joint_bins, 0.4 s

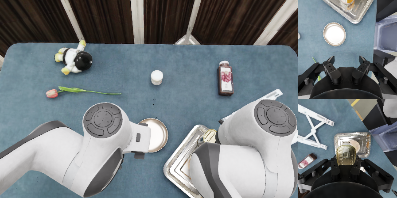R joints -6 -21 14 -160 6 141 84, 370 -206 184, 3 -1 -100, -81 59 -3, 51. L joints -14 -16 -12 -161 -4 146 23, 340 94 159, 2 1 -100, -100 1 -2, 85. Camera 236 2 843, 38 3 -93, 10 -99 1

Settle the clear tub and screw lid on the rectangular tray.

135 140 143 141 127 127 149 32 137 116 139 121 132 124 144 255
